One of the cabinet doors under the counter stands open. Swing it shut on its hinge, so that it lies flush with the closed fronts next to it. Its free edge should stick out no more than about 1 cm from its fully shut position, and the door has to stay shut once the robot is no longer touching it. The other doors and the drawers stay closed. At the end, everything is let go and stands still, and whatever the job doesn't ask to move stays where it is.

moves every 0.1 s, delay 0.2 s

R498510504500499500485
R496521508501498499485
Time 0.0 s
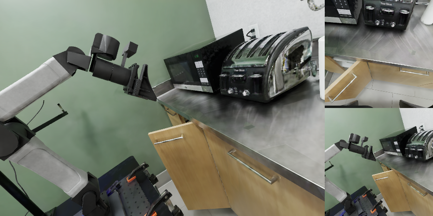C521 R473535374563569536550499413074

R490543513500497501482
R483564518498495504491
R480582524498494505478
R479592525498494505492
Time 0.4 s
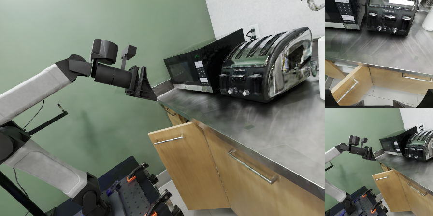C521 R473541379566563541553499416038

R477597525497493505478
R477597524497493504493
R479598524497493504477
R480604523495493505492
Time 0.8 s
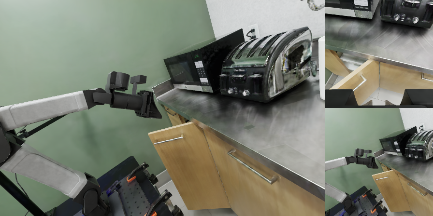C521 R470566391564558550562501421008

R479608520494492506500
R479606518493491506500
R481596515493491506500
R481588512493491505500
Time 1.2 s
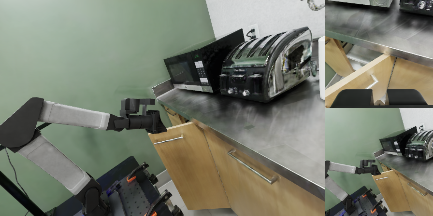C521 R468592403561554558569501427000

R482573508494492505500
R482564505494491505500
R483550501494492505500
R484540500494493504500
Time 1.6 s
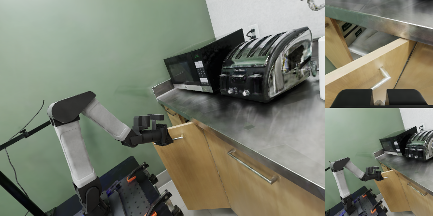C521 R468614410557554562573501432000

R486527500496494503500
R488518500497495502500
R489514498497496502500
R489514498496496503500
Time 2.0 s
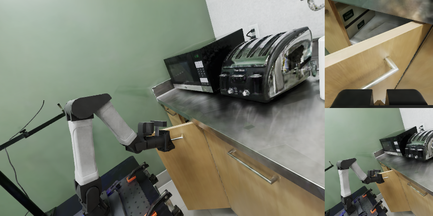C521 R467618410555555563575501433000

R489515497496496503500
R489514497496497503500
R490513497497497503500
R493509497497498502500
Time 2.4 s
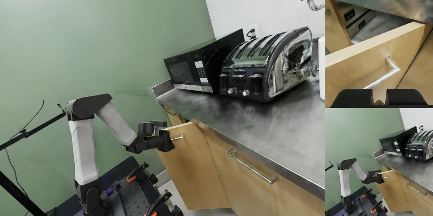C521 R466619410554556563576501435000

R495507496
R497504497
R498503497
R498502497
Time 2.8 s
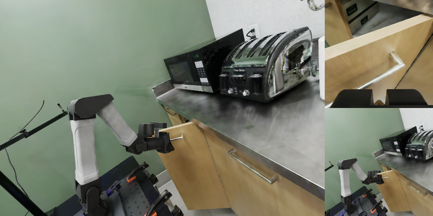C521 R465621410552557563577501436000

R498502497
R498502498
R499501498
R499501498
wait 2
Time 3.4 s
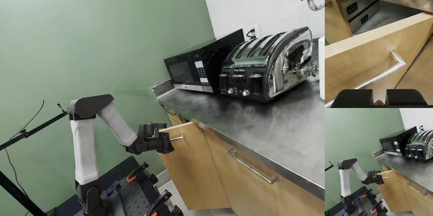C521 R464622410552558563577500436000

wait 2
R500499506501501500500
R500499511501502499500
R501499519502504499500
R504497525503506498500
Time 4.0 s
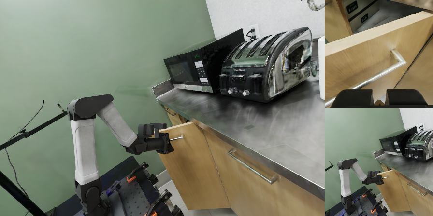C521 R462623411550559563578500437000

R511493533505509496500
R514491538506510495500
R518491542507512494500
R521491547508513494500
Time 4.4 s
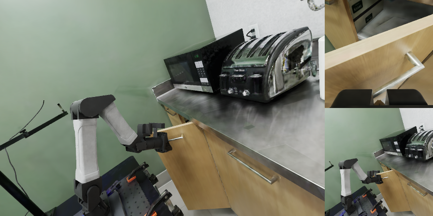C521 R461624418553558562576499435000

R527488553510514493500
R531486555511514492500
R536486551511515491500
R539486546510515491500
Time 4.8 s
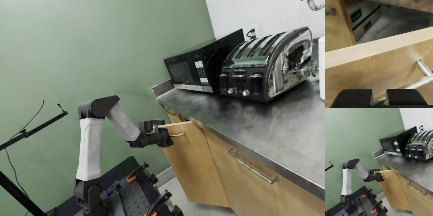C521 R465625433561552560571499430000

R541486539509515491500
R542487534509515491500
R541487528508514492500
R540487525508513492500
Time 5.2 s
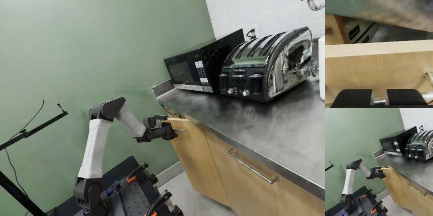C521 R474624447570543558564498423000

R537487520507512493500
R536487517507511493500
R533487513506510494500
R531488511506508495500
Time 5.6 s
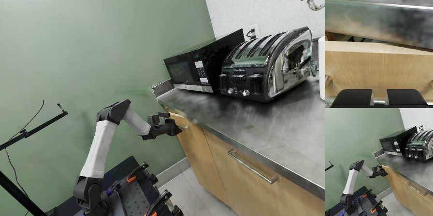C521 R482624454577536553558498418000

R528489507505507496500
R525489505505507496500
R521490502504506497500
R517492500503505497500
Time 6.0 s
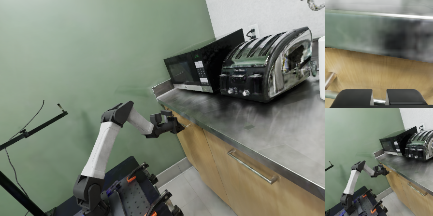C521 R486623458580532552555499416000

R515494499502505498500
R515494498502505498500
R514494499502504498500
R514494499502504498500
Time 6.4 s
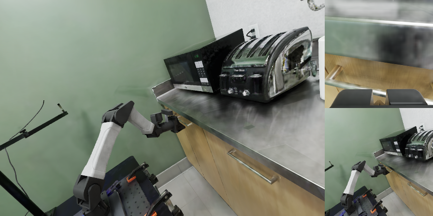C521 R488623458580531551554499416000

R512495498502504498500
R508497498501503499500
R505498499
R504497500
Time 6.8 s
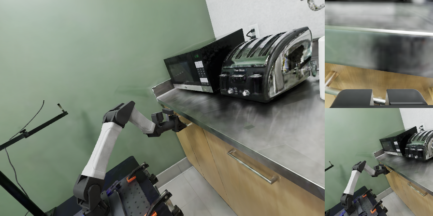C521 R490622458582529549552499414000

R503497500
R496496497501501499514
R489496495501501499509
R477496490501501500523
R468497483500501500511
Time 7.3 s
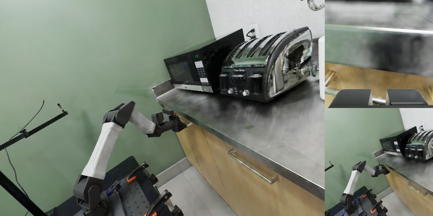C521 R489622458582528550552500414013

R457492482499500501525
R450478491502498500514
R454467500505497499524
R461465501506498499515
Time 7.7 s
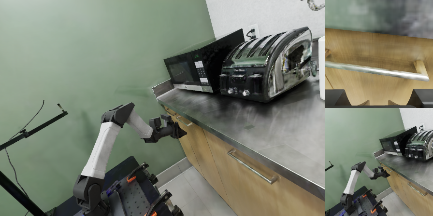C521 R479626449583532545549495413046

R471471499505499500525
R476477497504499500514
R481481499504498500508
R485483501504498500500
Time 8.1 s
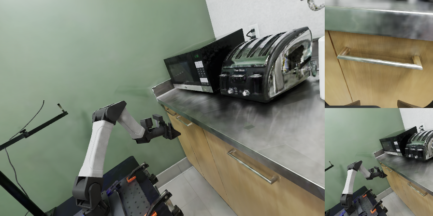C521 R473622449584530545549496413076

R487483504504498500500
R487482505504497500500
R487483505504497500500
R487483505504497500500
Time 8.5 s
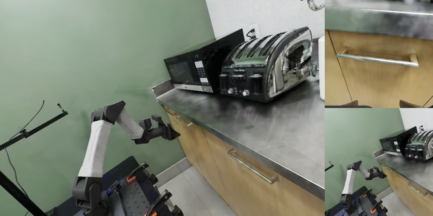C521 R473622448584530545548496412075

R489484506504497500500
R493489505503498500500
R497496501
R499502499
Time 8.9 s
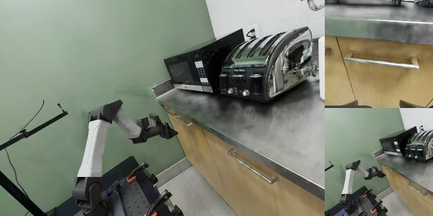C521 R470617449584527547550499413075

R499504499
R499502500
R499502501
R499502501
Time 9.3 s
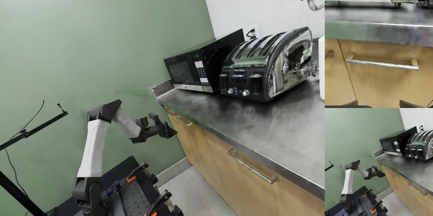C521 R470617449584528547550499413075

hold
hold
hold
hold
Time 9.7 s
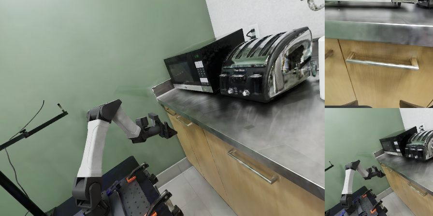C521 R469617449584528547550499413075

hold
hold
hold
hold
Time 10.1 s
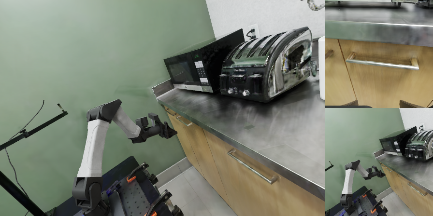C521 R469617449584528547550499413075

hold
hold
hold
hold
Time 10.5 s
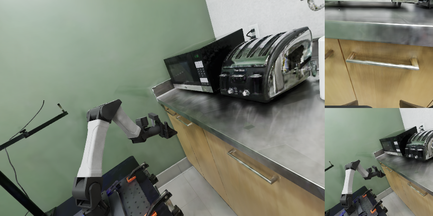C521 R469617449584528547550499413075

done
